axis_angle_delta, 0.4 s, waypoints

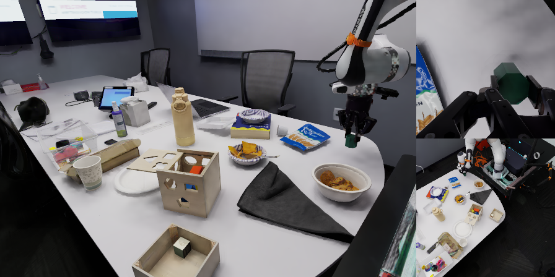R 298 -353 81, -1 -2 -100, -91 41 0, 37. Camera 68 550 483, 68 -60 -42, -68 -73 -8

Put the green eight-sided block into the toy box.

position: 4.5 15.7 6.2; rotation: 0.06 0.02 -1.00 9.9; gripper: 0.0
